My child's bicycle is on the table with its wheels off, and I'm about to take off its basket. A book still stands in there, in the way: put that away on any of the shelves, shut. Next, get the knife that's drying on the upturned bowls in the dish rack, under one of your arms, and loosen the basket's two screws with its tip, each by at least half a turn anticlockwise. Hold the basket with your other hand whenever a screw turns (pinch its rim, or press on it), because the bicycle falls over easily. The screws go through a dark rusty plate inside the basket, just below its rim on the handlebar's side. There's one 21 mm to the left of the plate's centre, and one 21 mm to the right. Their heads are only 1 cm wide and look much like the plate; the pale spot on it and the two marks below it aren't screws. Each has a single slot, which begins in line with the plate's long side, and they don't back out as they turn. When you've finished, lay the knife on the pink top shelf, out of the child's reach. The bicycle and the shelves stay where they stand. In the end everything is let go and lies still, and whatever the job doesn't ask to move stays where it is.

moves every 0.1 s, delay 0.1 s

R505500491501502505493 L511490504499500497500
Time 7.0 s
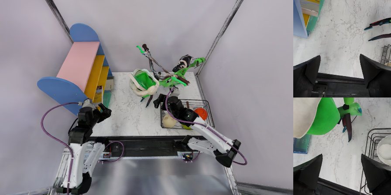C559 R524678347464544582588546513083 L428682329501558582587460527083

R510501483503504511493 L521481508498500494500
R513500479504505514495 L526474511498499493500
R515488480507507518493 L525464514500495491492
R515479486508508521493 L522461514500491491492
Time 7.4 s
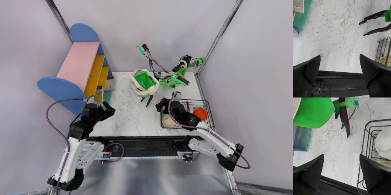C559 R527682341463543582585551512076 L437679331509562578588458523083

R514480490507509520495 L519463512501491491494
R518478494506509520500 L521463512500492490495
R519475497506509520500 L521465512499492490500
R520475499506509519500 L519465511499492490500
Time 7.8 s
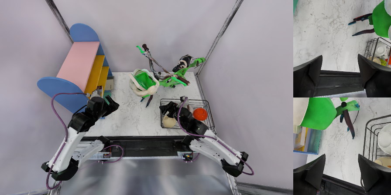C559 R532678336461531587576564511070 L445670335512563577583452527073

R525469501506509521495 L526461513499494489500
R529463502507509524495 L530459513498494488500
R533457502507509526494 L535454515498494487492
R531456500508507527500 L537451515498494486492
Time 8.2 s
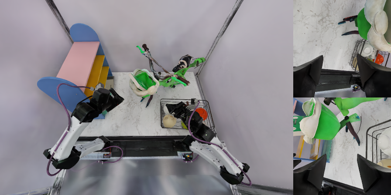C559 R542669336467518592563577507065 L456661341516565574578446531071

R527454499508504527500 L536456516497494487491
R525449498510502527500 L534461516497494488500
R520447499511499526500 L531469517497495490500
R512444498512496523500 L527476516497496491500
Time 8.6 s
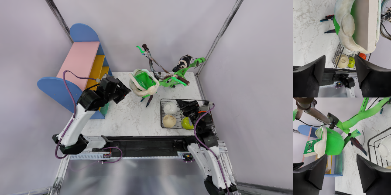C559 R556662339480509598544590501063 L470648347522565573570437535061

R502444496513493519500 L521481513498497493500
R495447498513492515500 L516485510498498494500
R494454501511493512500 L513487506499499495500
R498460504509496509500 L510489504499499496500
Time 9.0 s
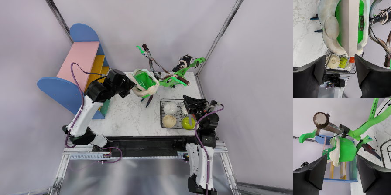C559 R560653340481500598527596505063 L478644354524566572565435538061

R502463504509498507500 L508490503500499496500
R502464502509499505500 L507491502500500497500
R502466501510500504500 L506491501500500497500
R502467500509500503500 L506490501501500497500
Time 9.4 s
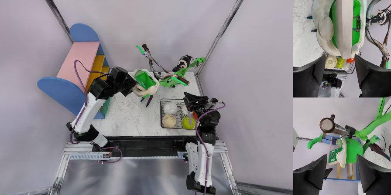C559 R560649343479498598519598507063 L481643356524566571564434540061

R503467501509501503500 L506490501501500497500
R504468502509501503500 L506491501501500497500
R502471501508501502500 L504491500501500497500
R501474499508501501500 L502492498
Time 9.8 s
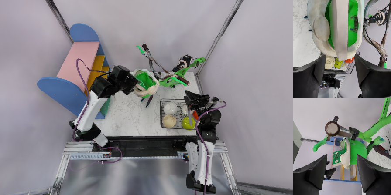C559 R561647344480495598516598508063 L483643357525566571563433540061

R501475497508500500500 L500492497
R500475496508500499500 L499491497
R500476496508500499500 L499491497
R500477496507500499500 L499491497
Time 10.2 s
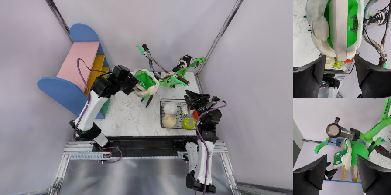C559 R561646344480494598515598509063 L483643358525566571562433541061

R500479497507500499500 L499493497
R500487498504500499500 L500496498
R500495500 L500498498
L500498499
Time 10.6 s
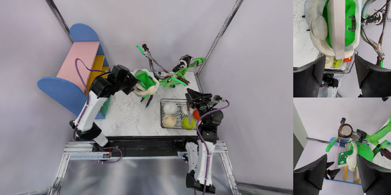C559 R561640343480488597516598515063 L483641357526565571561432540061

R500502501
R500502500
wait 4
R500502500
R500502500
R500502500
R503503510501495494500 L501505505499500502495
R506504520503491488500 L502511510498500503495
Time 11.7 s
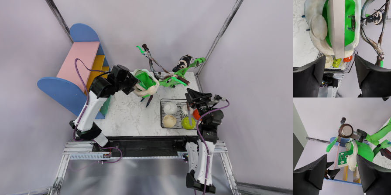C559 R561640344480488597516598515063 L483641357526565571561432540061

R505503529504489485495 L503516515497500505491
R499501531506487484495 L505521518496501506494
R491495517508488487500 L503518515497500505500
R488487510510492489500 L501516514498501505495
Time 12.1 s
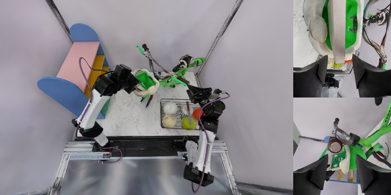C559 R566645354473495596521597511059 L485644360525568569563435542052

R487484507510494491500 L500512512499501505495
R487484509509496493500 L500513514499501505500
R493489508507498494500 L501513513499501505500
R497493509505500496493 L501511512499501504495
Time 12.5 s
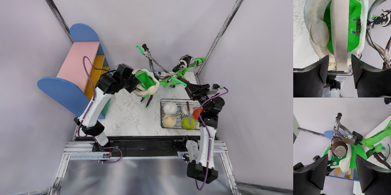C559 R562642356466491594526595519058 L485647362523570568565437543047

R498495509504501496493 L501508510500501504495
R497493510504501497495 L500508511500501504500
R496491508505501497500 L500508512500501504500
R497492509505501497500 L500509512500500504500
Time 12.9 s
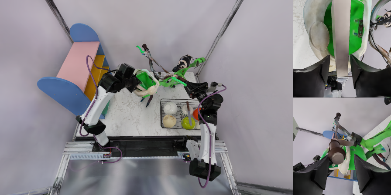C559 R561643360465492593526595517052 L486650364521571567566439544043

R498493509505502497500 L499508511500500503500
R498492506505502497500 L499506509
R499492503505502497500 L499504508
R500492501505501497500 L499504507
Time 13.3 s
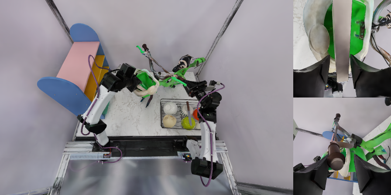C559 R560643362465493594526595517052 L486651365520572566567440544043

R500493501505501497500 L499504507
R499493501505501497500 L499504507
R499493500505501497500 L499504507
R499494500504500497500 L500504506
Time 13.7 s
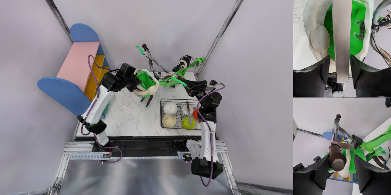C559 R561642363466491594527595518052 L486651365520572566567440544043

R500496500503500498500 L500504505
R500498500 L500503503
L500502501
hold
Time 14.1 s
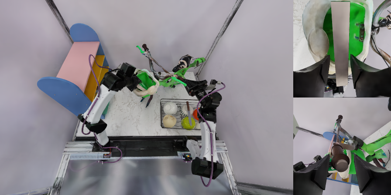C559 R560641363466489593529593522052 L486652367520572567568441543043

hold
hold
R500502500
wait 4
R500502500499500501460 L500501500500500501460
R500502500499500501460 L500501500500500501460
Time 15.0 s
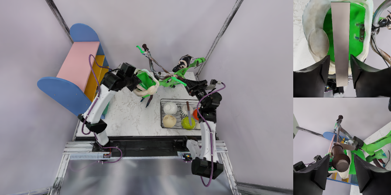C559 R560640363466488593529593522046 L486652367520572567568441543036

R500502500499500501460 L499501500500500501472
R500502500499500500466 L500497501501499499479
R500502500499500500466 L500496500501499499479
R500502500499500500466 L500496500501499499479
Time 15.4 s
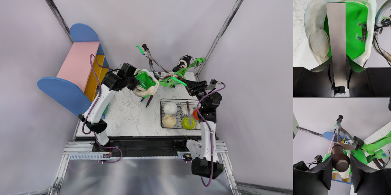C559 R560640363466488593529593522035 L485653367519573566569443544022

L500496501
L499496501
L499496501
L499496501
L499496501
L499496501
L500497500
L500497500
L499497500
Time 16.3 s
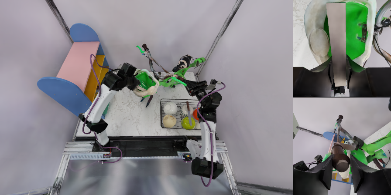C559 R560640363466488593529593522035 L485653367519573566569443544022

L499497501
L499497501
L500497500
L499497500
L496491499503500497490
L493485497504500495490
L490475494506500493490
L487466491507500490490
L482457487509501487490
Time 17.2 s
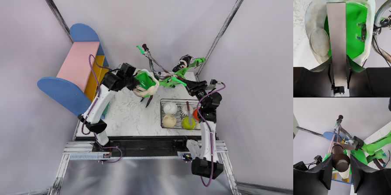C559 R560640363466488593529593522035 L485651366519572567568441544022

L479452485510501485490
L478450482512502483490
L479451480512503482490
L483458481513504480490
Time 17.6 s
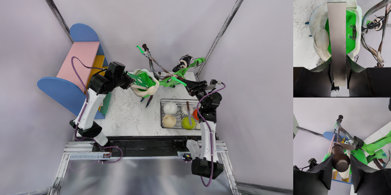C559 R560640363466489593529593522035 L476640362524564573560431540021

L486460484514505478490
L490463486516505476490
L492460487518506474490
L494456489521506473490
